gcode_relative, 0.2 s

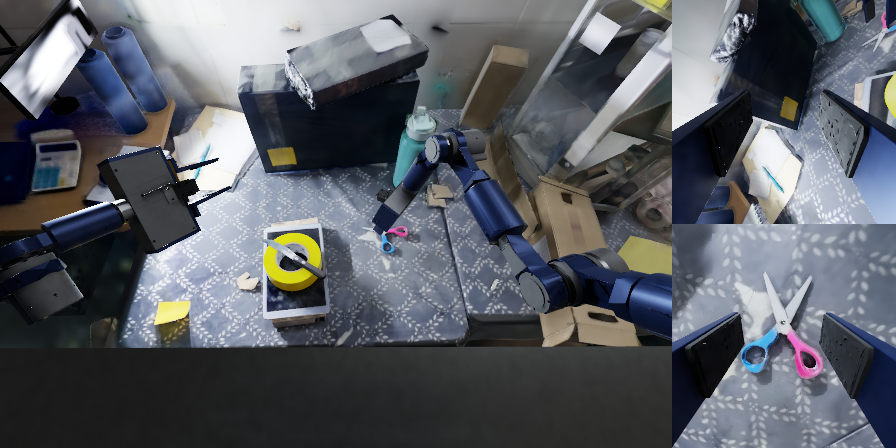R 579 -132 64, 12 16 -98, 79 -62 0, 59. L 531 232 302, 75 -52 -41, -61 -32 -72, 49. Base. Head 0 57. Camera 120 2 776, 54 0 -84, 0 -100 0

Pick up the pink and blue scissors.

T1 G91 G1 X0.3 Y0.0 Z0.3 A0.0 B0.0 C0.0 S61.6
T2 G91 G1 X0.0 Y0.0 Z0.0 A0.0 B0.0 C0.0 S49.5
